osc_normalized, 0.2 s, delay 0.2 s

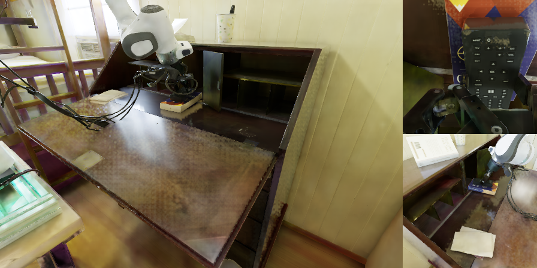R 661 -140 54, 49 7 -87, -13 99 1, 58. Camera -6 -693 294, 73 50 -47, 56 -83 0

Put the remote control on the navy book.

[0.002, -0.001, 0.000, -0.005, -0.002, 0.001, 0.60]
